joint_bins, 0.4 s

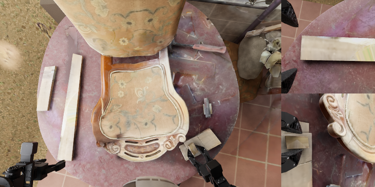R joints 74 -19 -12 -154 0 35 20, 158 -222 48, 54 28 -79, 47 -88 0, 38. L joints -5 135 -72 -138 103 8 5, 102 482 101, 8 0 -100, -3 -100 -1, 92. Camera 302 5 890, 18 6 -98, 1 -100 -6

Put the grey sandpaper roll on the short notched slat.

129 132 114 101 119 155 133 141 128 128 128 128 128 128 128 255
